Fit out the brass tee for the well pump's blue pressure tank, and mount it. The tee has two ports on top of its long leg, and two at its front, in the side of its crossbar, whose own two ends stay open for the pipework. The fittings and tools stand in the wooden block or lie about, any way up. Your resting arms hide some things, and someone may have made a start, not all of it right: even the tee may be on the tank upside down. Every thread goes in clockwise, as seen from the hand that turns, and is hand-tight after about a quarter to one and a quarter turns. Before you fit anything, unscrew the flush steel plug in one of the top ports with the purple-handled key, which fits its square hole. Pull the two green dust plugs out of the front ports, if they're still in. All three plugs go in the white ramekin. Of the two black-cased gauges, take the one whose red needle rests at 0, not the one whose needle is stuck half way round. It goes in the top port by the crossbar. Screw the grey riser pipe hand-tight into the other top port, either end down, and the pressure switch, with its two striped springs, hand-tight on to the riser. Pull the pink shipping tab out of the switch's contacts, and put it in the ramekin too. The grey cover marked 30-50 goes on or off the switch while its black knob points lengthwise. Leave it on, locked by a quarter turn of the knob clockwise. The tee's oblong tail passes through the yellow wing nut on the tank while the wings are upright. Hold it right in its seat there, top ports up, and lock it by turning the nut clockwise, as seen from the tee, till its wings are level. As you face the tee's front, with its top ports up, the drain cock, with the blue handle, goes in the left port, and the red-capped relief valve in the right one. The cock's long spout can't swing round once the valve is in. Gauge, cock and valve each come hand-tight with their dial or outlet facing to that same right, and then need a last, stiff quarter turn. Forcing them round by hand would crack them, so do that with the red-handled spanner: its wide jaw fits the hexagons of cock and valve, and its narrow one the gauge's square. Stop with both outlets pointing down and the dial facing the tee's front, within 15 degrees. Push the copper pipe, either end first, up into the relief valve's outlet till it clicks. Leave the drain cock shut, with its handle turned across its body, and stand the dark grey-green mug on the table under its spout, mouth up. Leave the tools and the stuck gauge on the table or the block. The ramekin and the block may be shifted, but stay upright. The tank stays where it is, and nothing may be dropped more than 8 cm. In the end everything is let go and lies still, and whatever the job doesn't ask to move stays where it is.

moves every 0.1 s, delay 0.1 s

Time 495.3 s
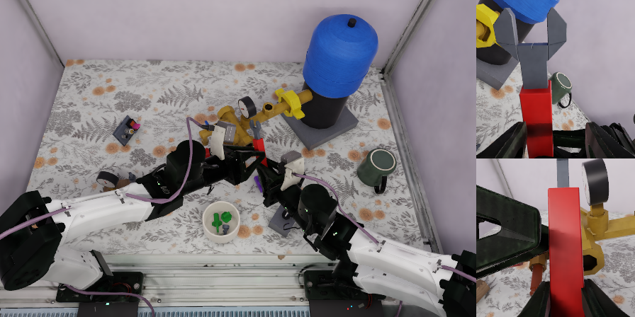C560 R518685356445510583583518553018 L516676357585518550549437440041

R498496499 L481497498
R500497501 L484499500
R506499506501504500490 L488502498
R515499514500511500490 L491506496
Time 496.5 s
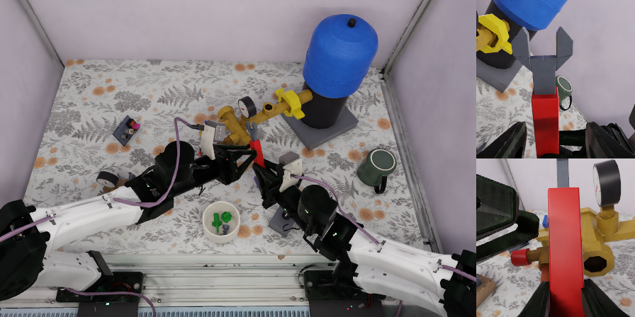C560 R517684355443509581581518555018 L511674357584516553549437440042

R499499499 L500505500
R498498499 L500504500
R498499499 L500503500
L500503500
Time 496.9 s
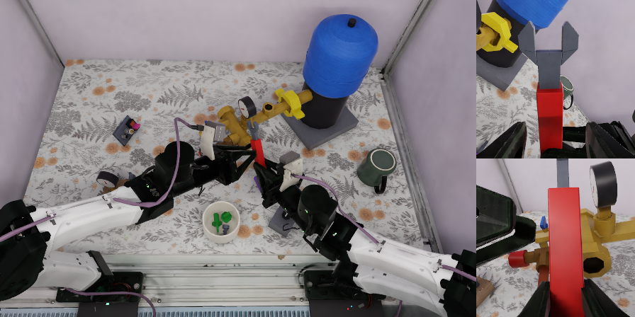C560 R517684355443509582582518555018 L510674357583516553550437440042

L500502500
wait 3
L501500501
L502500501501500500500
L503500503
L505501504
L507501504
L510501504
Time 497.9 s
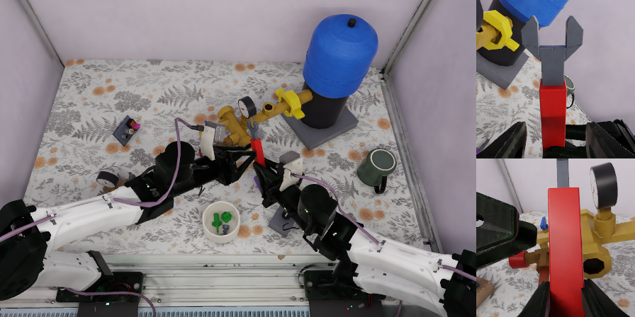C560 R517684355443509582582518555018 L510675357583518553551437441042

L511498504
L512494505502500498500
L513490505503500497500
L514487507503500496500
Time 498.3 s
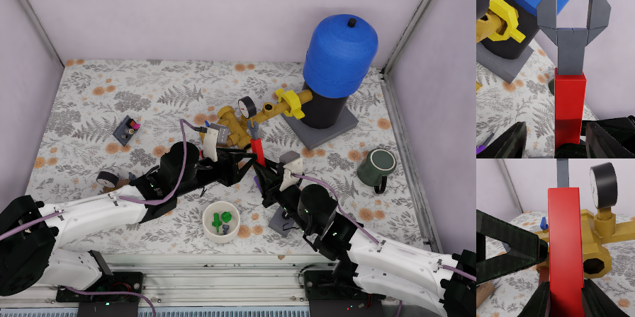C560 R517684355443509582582518555018 L511679358583521552552437442042

L514484507504500496500
L513482507504500495500
L512481505504500495500
R498500498 L510481504504500495500
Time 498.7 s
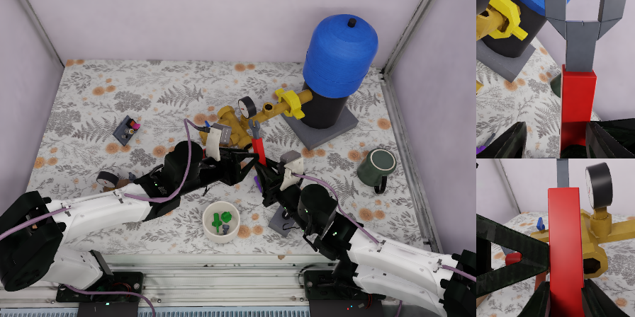C560 R518684356445509583583518553018 L513681359583522552553437443042

R498500498 L510481504504500495500
R498499498 L509481504504500496500
R498499498 L509481504504500496500
R497500497 L508481503504500496500
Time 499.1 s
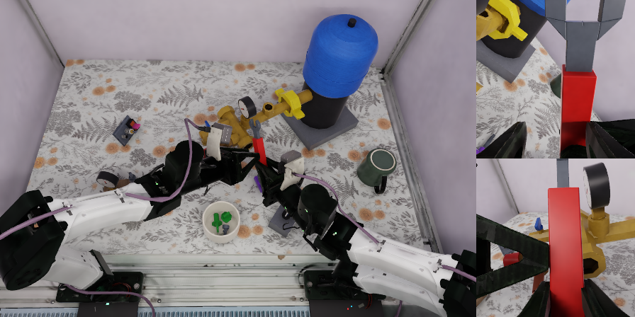C560 R518684356446509584583518552018 L513681359583522552553437443042

R495500496500497500490 L506482502504500496500
R494502495500496499490 L504484501504500496500
R495503496500497499490 L503490500503500497500
R502503502 L499505499
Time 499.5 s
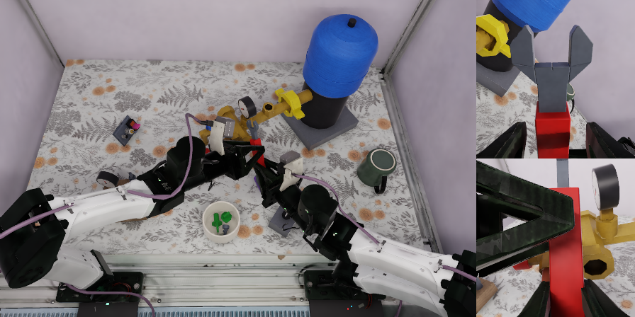C560 R516683355442508581581519556018 L515674361583515553549437440042

R505502504500503499490 L498513498498501503500
R506501504500504499490 L498515498497501504500
R506500504500504499490 L498515498497501504500
R506500504500503500490 L498514498497500504500
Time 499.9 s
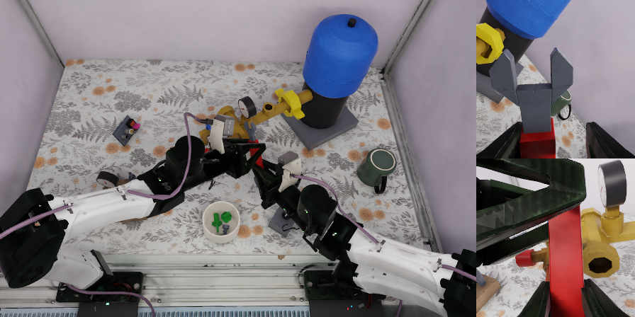C560 R516684354441509580580519557018 L516672361584513554549437439042

R505500503 L498514498497500504500
R504499503 L498513498497500503500
R503499502 L498510499498500502500
R503499502 L499505499
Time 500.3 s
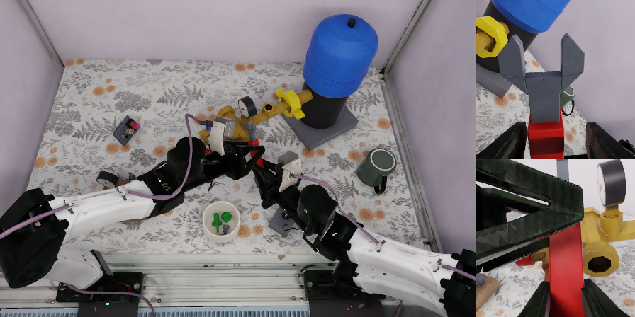C560 R516684354441509580580519557018 L515675361583516553550437440042

R502499501
hold
hold
hold
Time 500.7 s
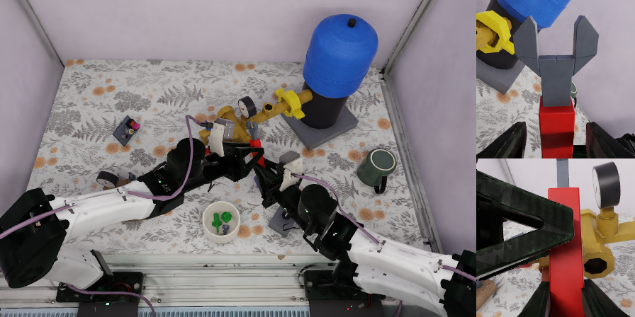C560 R517684355442509581581519555018 L515676360583517553551438441042

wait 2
L500499500500500500460
L500498500500500500460
L500498500500500500473
L500498500500500500482
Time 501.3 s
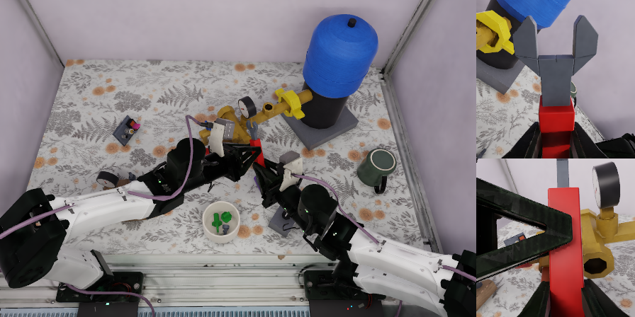C560 R517684355442509581581519555018 L515676360583517553551437441019

L500498500500500500482
L500499500500500500482
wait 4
R500501500500500500524
R500501500500500500524
R500501500500500500523
L501495501
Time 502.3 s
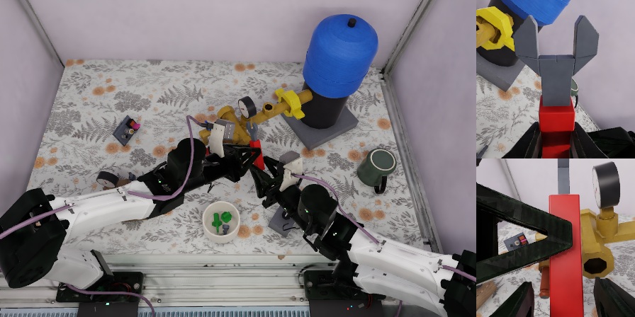C560 R517684355442509581581519555040 L515678360583519553552437442019

L501493501502500498490
L501492501502500497490
L501492501502500497490
R507509495498502496500 L501492501502500497490
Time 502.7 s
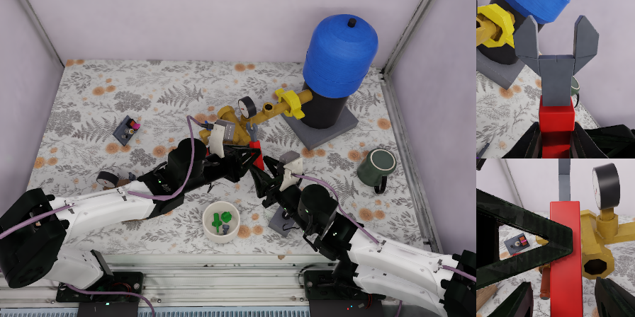C560 R517684355442508581581519556041 L515678360583520553552437442019

R513517490495503493500 L501493501
R518514482496503494500 L501494501
R518512476497501495500 L500496501
R516513476497500495500
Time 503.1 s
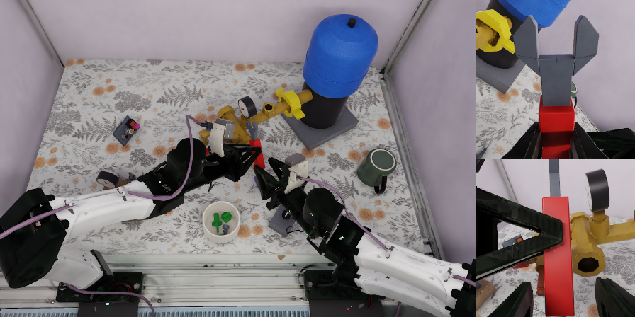C560 R520682352444507583582519554041 L515676360583517553551437441019

R514516480496500494500
R520518494495506492500 L500502499501501502490
R527521505494511491500 L501504498502502503490
R536514512494516492500 L497499500506503505490
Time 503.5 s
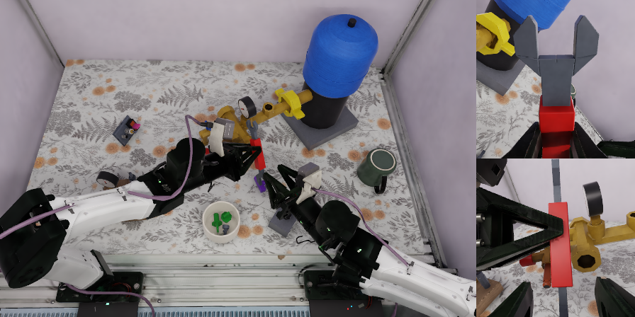C560 R525679347444504583582520554041 L515676360583516553550438440019

R543504516496518495500 L492494501510503506490
R536500513497515497500 L492493501510503506490
R527495509497510499500 L487485502514504506490
R518491505497505500500 L483478502518504507490
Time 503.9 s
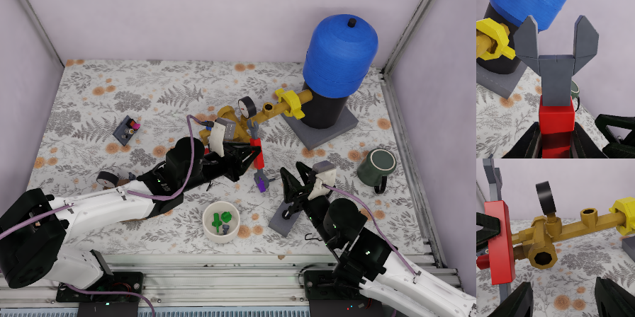C560 R536681351459508591590518539041 L515675361583516553552444435019

R505492503493497499500 L480473504523504507490
R494495502490490499500 L480472504525504508490
R483498502485483498500 L482476505526504509490
R477503503481479497500 L484478507527504509490
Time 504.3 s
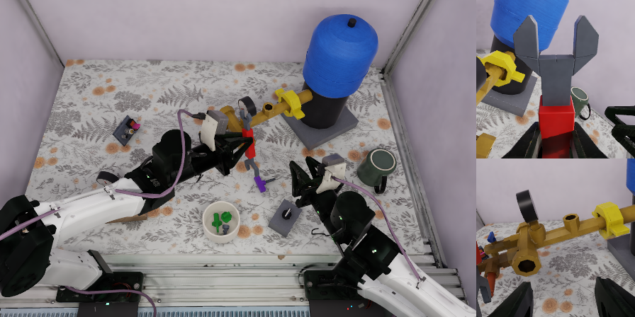C560 R540678354462511592592519536041 L509668364583510554553461425019

R475505504478477497500 L486480508528504509490
R475504503478476498500 L487479509529504509490
R474503502477476499500 L489481510528503508490
R474502500477475500500 L491485511526502508490
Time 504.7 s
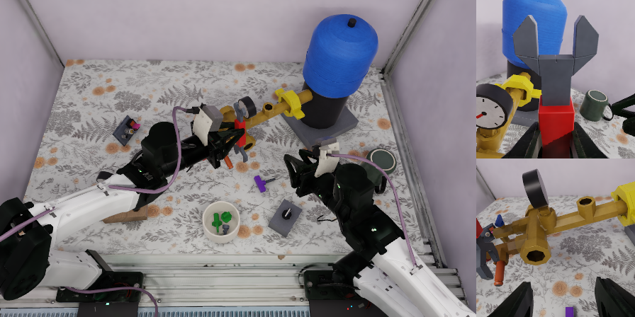C560 R537679358451529582587523544041 L505665368583505555555484418019

R474501500477475500500 L493492512523502507490
R476500499478475499500 L495500514519501507490
R477499498478475499500 L497509513513501507490
R478498497478475500500 L498514510509501507490
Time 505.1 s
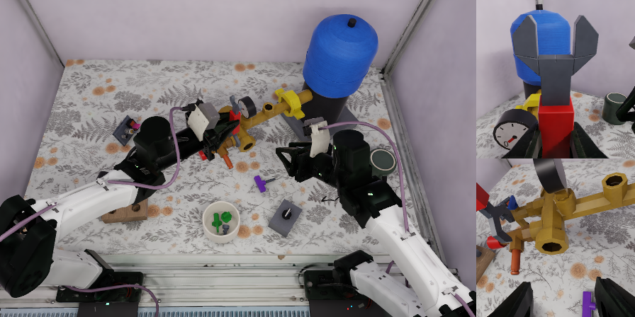C560 R531680363439546565579532552041 L502662372583499556556504417019

R479496500479477500500 L500511504506502505490
R480493501481478501500 L500508501503502503490
R484493497486483501500 L500507500501502502490
R486494495488484502500 L499508500
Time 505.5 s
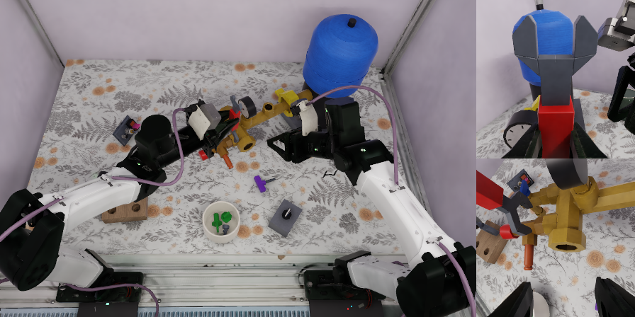C560 R526680368431557544571541557041 L502663374583498555555512417019

R489495493488486502500 L499509500
R489493496489486502500 L499510501
R491493496491489502500 L499510501
R492495494492490502500 L499509500
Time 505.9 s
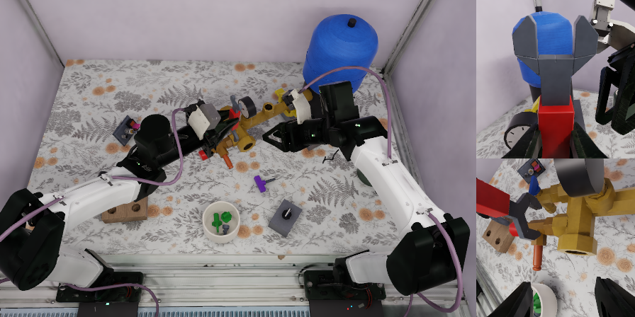C560 R523679371428561532565546560041 L502663374584498555555513417019

R493494493493491502500 L500507499
R493492496494492503500 L500506499
R493492498494493503500 L500504499
R494493497494493503500 L500502500
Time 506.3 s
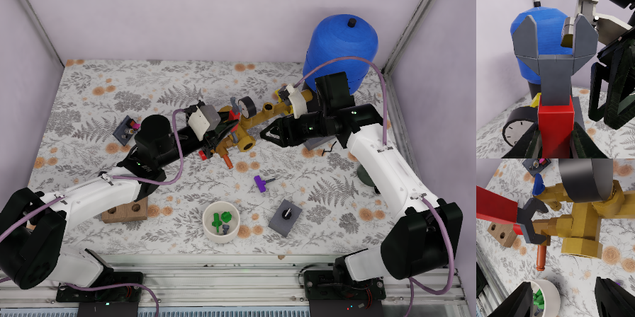C560 R522679372426563526563548561041 L502664374584499554554512417019

R495493495495494503500
R496493493496495503500
R497494491496496503500
R497493491497496503500
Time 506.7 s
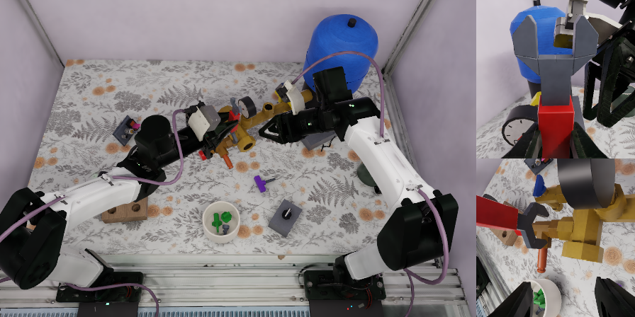C560 R521679373426563523561549562041 L502665374584499554554512417019

R497493492497496503500
R497493492497496503500
R497494494498497503500
R498497495498498502500
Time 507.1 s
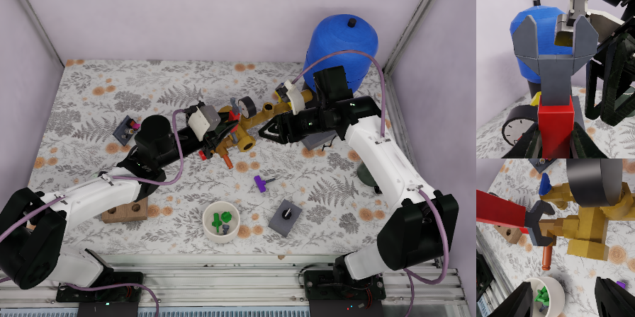C560 R521677372425562521559551562041 L502665374584499554554512417019

R499500497
hold
hold
hold
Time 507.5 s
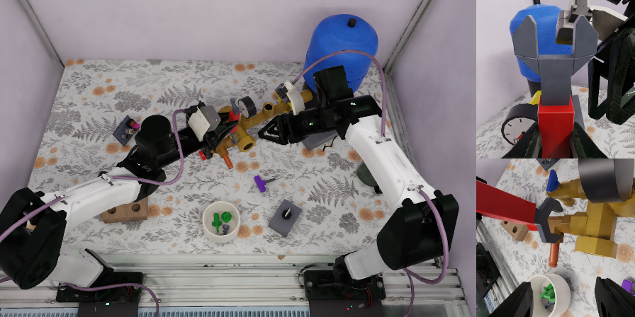C560 R520677371423562518558553562041 L502665374584500554554512417019

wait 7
L499499498503502500490
L498500495506505500490
L496504496506505500490
L495508497506504500490
L497512498504503501490
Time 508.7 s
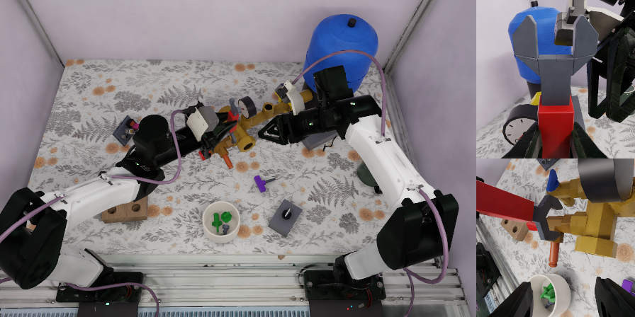C560 R520677371423562518558553562041 L501665374585499552552514416019

L499511498503503501490
L499507498503502500490
L499506498
L499506499
